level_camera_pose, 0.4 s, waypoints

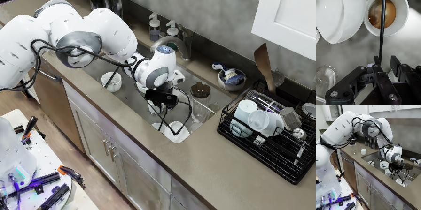R 17 950 891, -1 100 0, -96 -1 28, 25. Camera 887, -1 72 70, 100 1 0
R504737473499600500404499528025

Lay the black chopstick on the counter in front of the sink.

R504747473499600500404499528025
